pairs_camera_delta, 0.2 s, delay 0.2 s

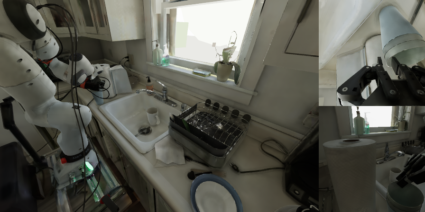R -472 -158 1021, -4 32 95, -99 -15 1, 23. Camera 576, -1 -84 -54

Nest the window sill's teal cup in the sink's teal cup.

position x=+0 y=-25 z=-36 rotation rx=+0.0 ry=+0.0 rz=+0.2 grip=+1
